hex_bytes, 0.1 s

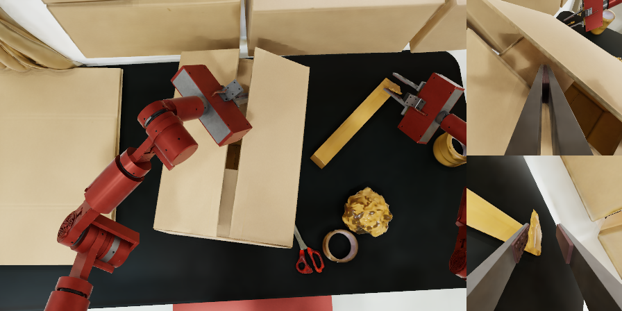R 435 1160 435, -46 53 71, 38 -60 70, 39. L 27 935 318, 52 78 36, 59 -2 -81, 0. Camera 1221, 0 98 20, 100 0 0

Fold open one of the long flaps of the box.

80D8177CD80080080094184381E7E9805806803FFF
